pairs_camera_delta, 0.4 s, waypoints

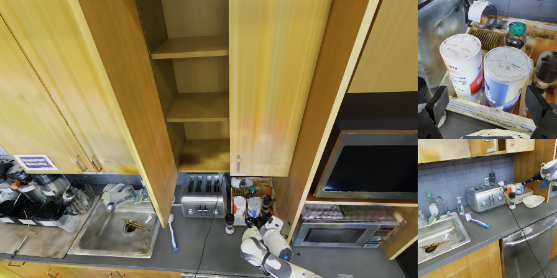R 266 433 1169, -16 -18 97, 97 -19 13, 87. Camera 1286, -7 -79 -61

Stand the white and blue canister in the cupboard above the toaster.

position x=+21 y=-9 z=+52 rotation rx=-0.5 ry=+0.0 rz=+0.2 grip=+1
